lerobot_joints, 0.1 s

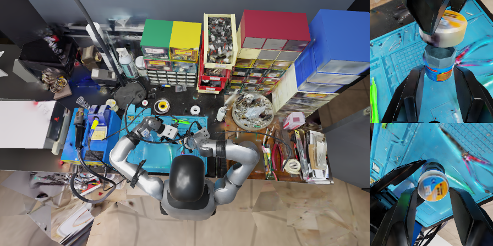R joints -146 -52 94 -29 -111 -44 -36, 217 31 136, 25 35 -90, -77 -49 -41, 32. L joints -105 77 -93 -4 -60 -2 -68, 235 60 87, -24 -71 -67, -91 40 -10, 30. Camera -30 11 1007, 36 2 -93, 5 -100 0
{"right_j1.pos": -145.6, "right_j2.pos": -52.5, "right_j3.pos": 93.6, "right_j4.pos": -28.8, "right_j5.pos": -111.3, "right_j6.pos": -44.2, "right_j7.pos": -36.5, "right_grip.pos": 40, "left_j1.pos": -105.2, "left_j2.pos": 76.9, "left_j3.pos": -93.3, "left_j4.pos": -4.4, "left_j5.pos": -59.5, "left_j6.pos": -1.8, "left_j7.pos": -68.1, "left_grip.pos": 36}

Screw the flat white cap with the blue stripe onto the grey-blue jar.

{"right_j1.pos": -146.5, "right_j2.pos": -51.9, "right_j3.pos": 95.4, "right_j4.pos": -28.8, "right_j5.pos": -112.0, "right_j6.pos": -43.2, "right_j7.pos": -35.7, "right_grip.pos": 20, "left_j1.pos": -105.8, "left_j2.pos": 76.1, "left_j3.pos": -92.9, "left_j4.pos": -2.6, "left_j5.pos": -59.5, "left_j6.pos": -2.2, "left_j7.pos": -69.4, "left_grip.pos": 18}
